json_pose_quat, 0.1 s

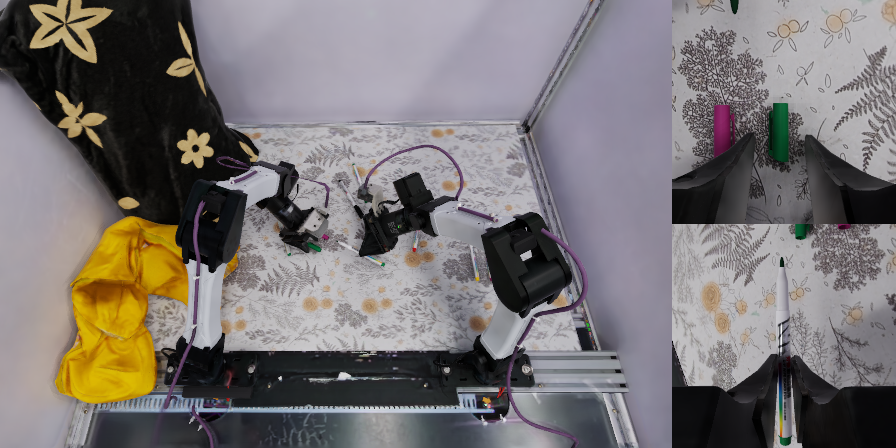R 275 -41 79, 2 80 -60, 77 -40 -50, 9. L 321 93 20, -35 -62 -71, -87 49 0, 35. Camera -170 11 972, 50 2 -87, 0 -100 -2
{"right": {"position": [0.275, -0.041, 0.079], "rotation": [0.399, -0.812, -0.378, -0.198], "gripper": 0.009}, "left": {"position": [0.321, 0.093, 0.020], "rotation": [0.330, 0.465, -0.798, 0.194], "gripper": 0.035}}

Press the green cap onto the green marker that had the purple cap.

{"right": {"position": [0.274, -0.041, 0.079], "rotation": [0.400, -0.811, -0.379, -0.197], "gripper": 0.000}, "left": {"rotation": [0.331, 0.465, -0.798, 0.194], "gripper": 0.000}}
